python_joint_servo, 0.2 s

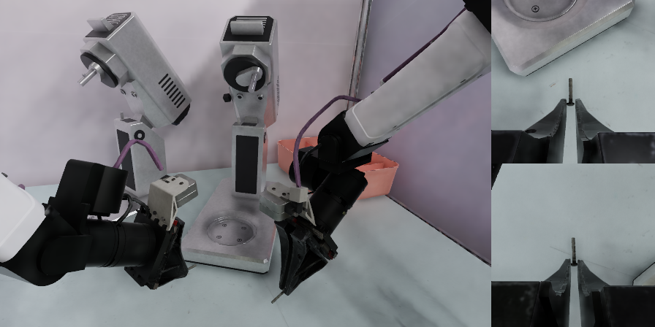R joints 21 100 54 -46 -50 -95, 220 -110 49, -30 71 -64, 92 40 2, 7. L joints -34 96 32 32 20 14, 298 42 50, 46 -73 -50, -85 -53 -1, 7. Camera -114 55 399, 89 -25 -38, -27 -96 2
right.servo_j([0.364, 1.753, 0.941, -0.807, -0.881, -1.664])
right.gripper.move(0.007)
left.servo_j([-0.598, 1.679, 0.554, 0.563, 0.346, 0.244])
left.gripper.move(0.007)

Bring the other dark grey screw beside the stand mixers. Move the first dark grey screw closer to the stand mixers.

right.servo_j([0.336, 1.665, 0.906, -0.615, -0.894, -1.406])
right.gripper.move(0.000)
left.servo_j([-0.506, 1.707, 0.600, 0.677, 0.425, 0.292])
left.gripper.move(0.000)
